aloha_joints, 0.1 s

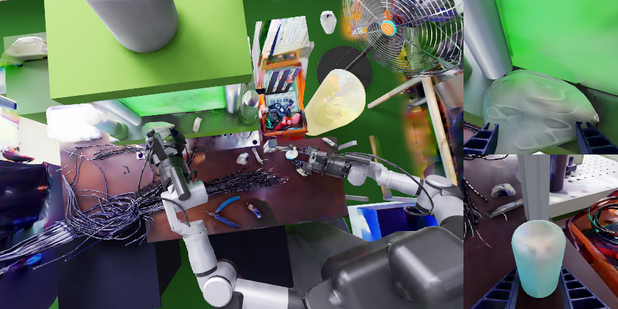R joints -27 -34 54 -83 -86 2 -143, 426 10 24, 60 72 -35, 77 -64 0, 41. L joints -59 73 -35 -65 66 38 74, 664 463 346, 88 6 -48, 7 -100 0, 73. Camera 407 302 1316, 10 -4 -99, -39 -92 0
[-1.032, 1.276, -0.617, -1.136, 1.157, 0.665, 1.291, 0.71, -0.465, -0.592, 0.940, -1.452, -1.508, 0.038, -2.489, 0.39]

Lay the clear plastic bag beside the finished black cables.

[-1.042, 1.310, -0.606, -1.167, 1.173, 0.699, 1.287, 0.64, -0.465, -0.592, 0.940, -1.452, -1.508, 0.038, -2.489, 0.00]
